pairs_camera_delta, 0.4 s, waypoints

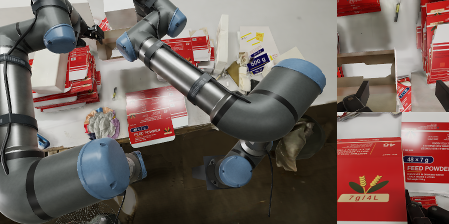R -86 -319 837, -5 16 99, 99 -12 7, 3. L -323 -286 772, 2 12 99, -100 8 1, 87. Camera 979, 0 -32 -95

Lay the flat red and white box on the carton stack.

R: position x=+121 y=-20 z=+6 rotation rx=+16.6 ry=-1.7 rz=+2.1 grip=-3 | L: position x=+15 y=-46 z=-4 rotation rx=+2.2 ry=+6.4 rz=+14.2
